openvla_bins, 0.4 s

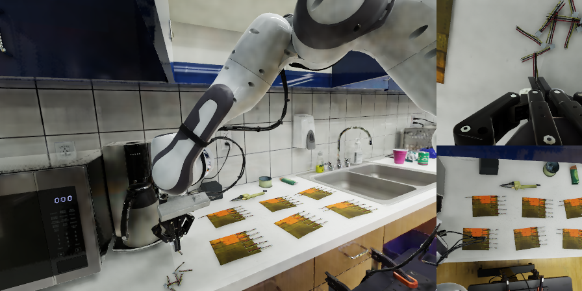R -129 310 544, 5 99 13, -82 12 -56, 6. Camera 424, -5 -99 -13

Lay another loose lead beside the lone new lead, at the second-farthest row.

128 128 128 128 128 128 0
